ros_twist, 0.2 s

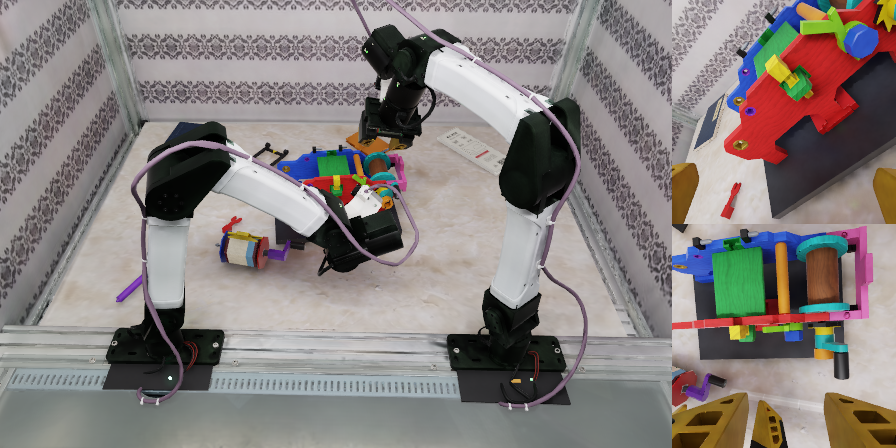R 307 -79 239, 35 21 -91, 7 -98 -20, 39. L 234 13 123, 93 14 -33, -14 -71 -69, 92. Camera -534 -14 820, 73 2 -69, 2 -100 0

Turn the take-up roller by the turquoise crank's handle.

right_twist: {linear: {x: 0.000, y: 0.000, z: 0.000}, angular: {x: 0.00, y: 0.00, z: 0.00}}
right_gripper: {position: 0.038}
left_twist: {linear: {x: -0.038, y: 0.112, z: 0.007}, angular: {x: -0.37, y: 0.22, z: 0.07}}
left_gripper: {position: 0.093}
